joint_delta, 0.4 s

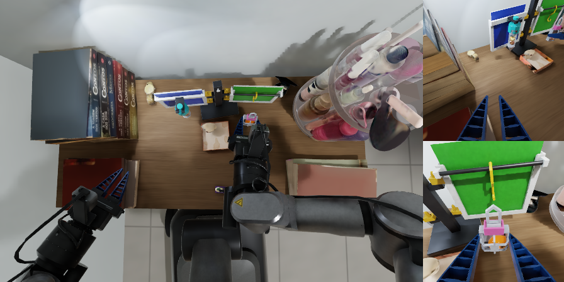R joints -49 -38 93 -105 21 87 29, 419 -132 81, 86 -10 -50, -15 -99 -6, 42. L joints 16 85 -45 -131 -73 28 -32, 280 237 148, 76 -41 -50, -47 -88 0, 16. Camera 319 -39 700, 7 4 -100, -5 -100 -5

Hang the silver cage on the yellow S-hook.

R501506505596545420496458 L500500500500500500500501
